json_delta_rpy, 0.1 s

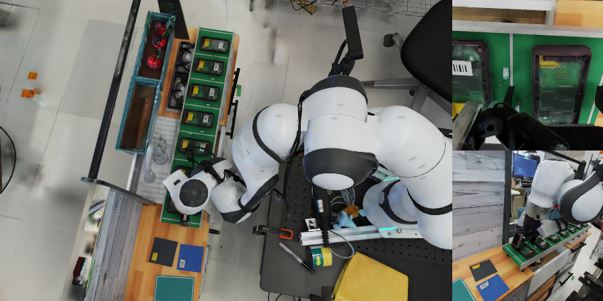R 609 109 85, 16 1 -99, -9 100 0, 86. Camera 455 201 1291, 5 -24 -97, -98 -19 0

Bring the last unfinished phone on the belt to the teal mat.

{"arm": {"position": {"x": -0.5, "y": -0.1, "z": -0.1}, "rotation": {"roll": -0.1, "pitch": 0.0, "yaw": 0.2}, "grip": 0.83}}
